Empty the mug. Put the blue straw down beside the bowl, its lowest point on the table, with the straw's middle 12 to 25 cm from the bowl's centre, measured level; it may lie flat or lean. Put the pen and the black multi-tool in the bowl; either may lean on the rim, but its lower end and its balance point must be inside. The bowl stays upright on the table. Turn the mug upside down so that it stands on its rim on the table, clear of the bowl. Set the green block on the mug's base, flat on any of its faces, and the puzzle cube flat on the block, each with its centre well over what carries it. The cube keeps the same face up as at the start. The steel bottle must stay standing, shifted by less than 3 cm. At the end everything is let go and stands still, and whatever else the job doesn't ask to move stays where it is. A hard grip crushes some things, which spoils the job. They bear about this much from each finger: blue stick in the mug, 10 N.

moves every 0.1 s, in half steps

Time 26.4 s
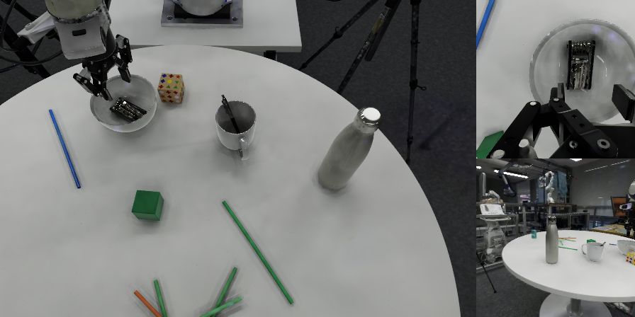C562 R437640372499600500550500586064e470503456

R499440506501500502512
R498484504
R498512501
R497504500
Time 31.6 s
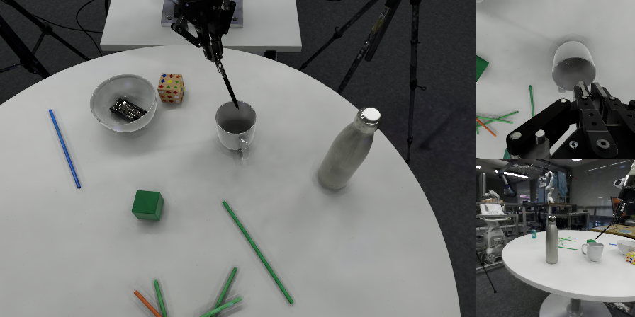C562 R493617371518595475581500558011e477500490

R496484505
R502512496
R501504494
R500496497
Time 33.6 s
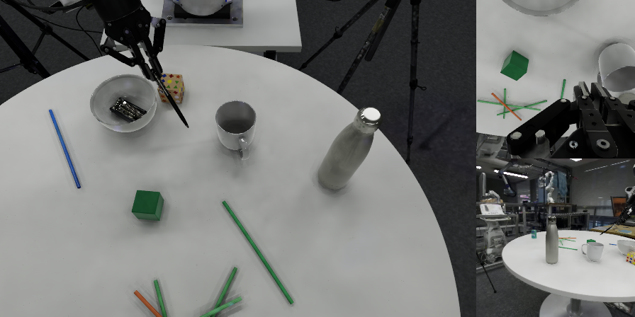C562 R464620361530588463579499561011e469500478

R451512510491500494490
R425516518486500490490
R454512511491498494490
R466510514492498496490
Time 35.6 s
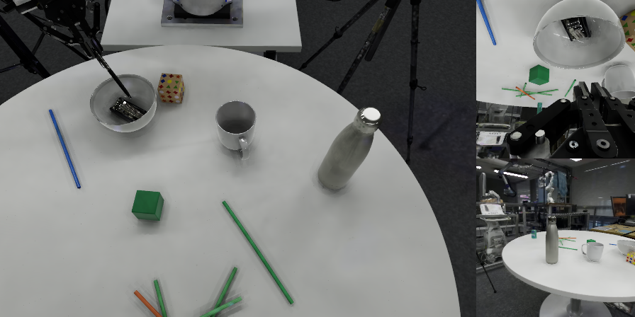C562 R428628383545570445577500564011e462501476

R487504509499498498490
R493506507
R495504503
hold
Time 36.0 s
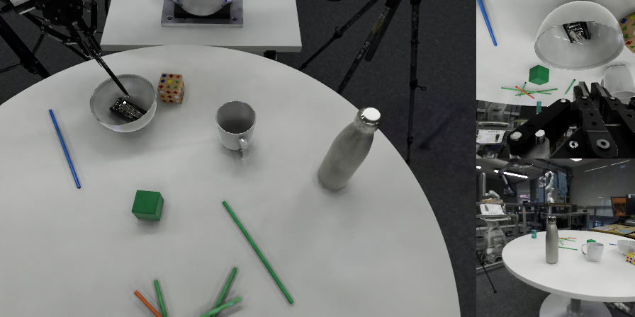C562 R427628384547569445577500564011e462501474

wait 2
R501524502
R501546502
R503562500
R499558496
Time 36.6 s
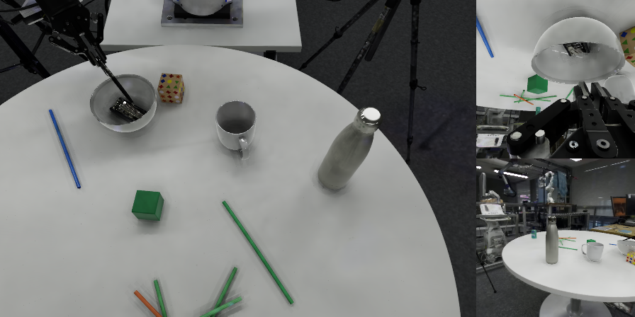C562 R427636384546569445577500564011e464502461

R498550497
R497548500
R499538498
R499528498
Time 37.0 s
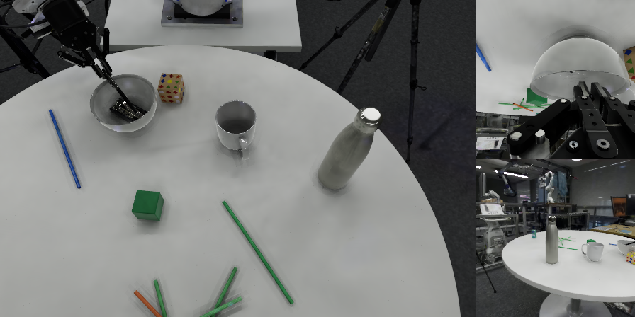C562 R427646384546569445576500564011e466508444

R499512498500502500516
R497504500500502500516
R500500500500500500516
R500500500500500500507
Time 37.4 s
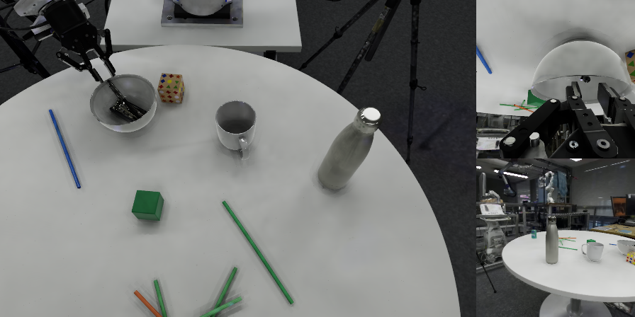C562 R427647384546569445577500564027e466508442

hold
hold
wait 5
R501476502
R501452502
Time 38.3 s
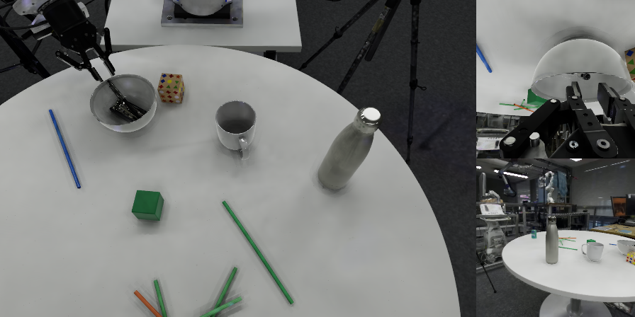C562 R427645384546569445577500564027e465507448

R500416503500500500506
R501404504500500500506
R502398503500500500514
R503402505502500499509
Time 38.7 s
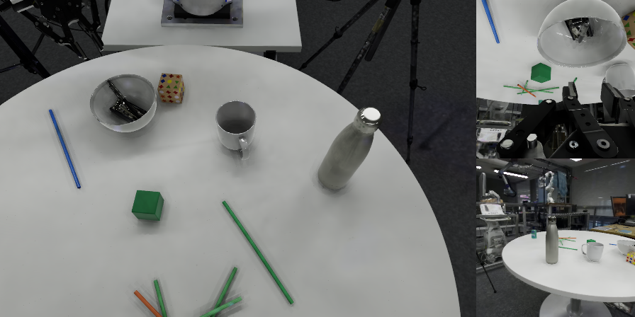C562 R426624383546569444577501564039e461501479

R503408508502500499517
R503408505503498500509
R505408504503498500516
R505406504503500498509
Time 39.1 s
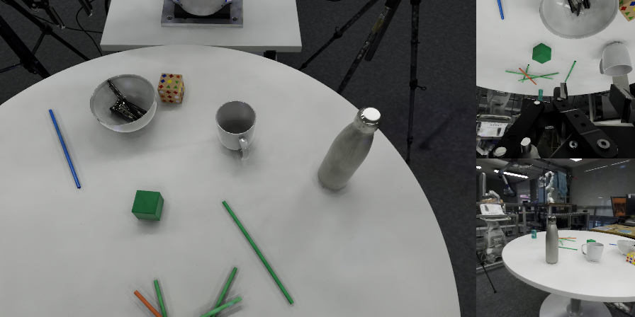C562 R426604384546569444577501564057e463503500

R504446502502500499508
R505488504
R506514501
R502506499
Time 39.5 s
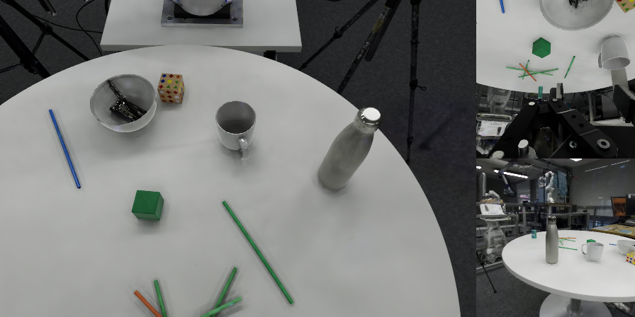C562 R427600384546570444577501564061e465504504

hold
hold
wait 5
R500502497e499498496
R501502494504500499500e499496488
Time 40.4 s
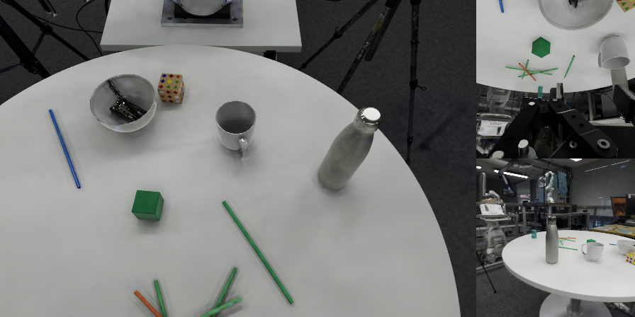C562 R427600384546569445577500564061e465504503

R504502488513500501500e500492476
R508502480518500502500e500490466
R512504472522500504500e503488456
R514508468525502504500e503488449
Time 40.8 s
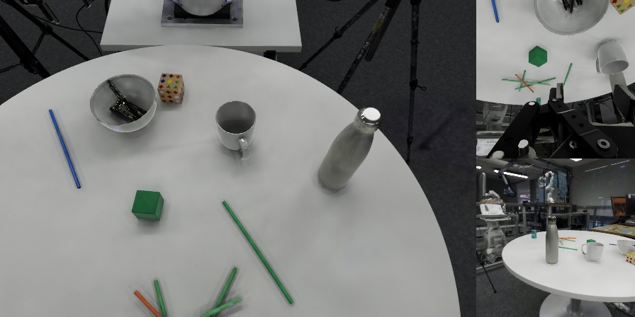C562 R429601380546575452577494564061e465502497

R518508463531502505500e505488441
R526510457533502509500e507488434
R532512451534502510500e510490427
R539516448535504512500e513494425
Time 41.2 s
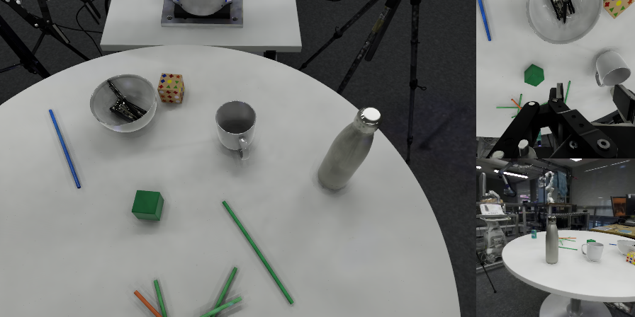C562 R435604370540588473579483559061e467500482

R547520445536506514500e514498419
R556524441536506516500e520502417
R566528441533506519500e523506418
R573530441531506520500e525510417
